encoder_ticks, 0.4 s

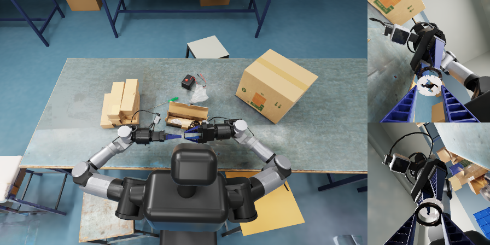R joints -42 -62 36 -105 -159 53 -60, 314 3 194, -6 100 1, -50 -2 -87, 37. L joints -26 72 -24 -117 158 46 119, 309 38 192, 7 -100 -1, -50 -4 86, 36. Camera -123 -6 1112, 49 2 -87, 2 -100 -2
1569,1345,2463,851,240,2654,1366,37,1757,2868,1775,716,3850,2568,3399,36

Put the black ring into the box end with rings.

1572,1342,2460,852,238,2658,1365,27,1772,2858,1799,718,3832,2577,3382,30
